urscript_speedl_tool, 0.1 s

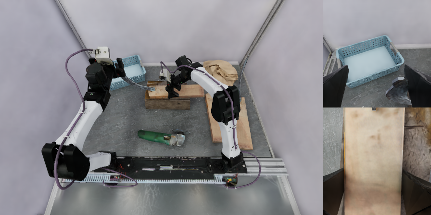R 22 739 533, -71 71 1, 1 0 100, 81. L -260 522 550, 1 5 100, 100 3 -1, 86. Camera 855, -3 87 49, 100 3 0

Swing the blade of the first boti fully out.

speedl(in_tool([0.000, 0.000, 0.000, 0.00, 0.00, 0.00]), a=5) # right
rq_move(137) # right
speedl(in_tool([-0.077, -0.073, 0.002, -0.02, 0.01, -0.45]), a=5) # left
rq_move(0) # left
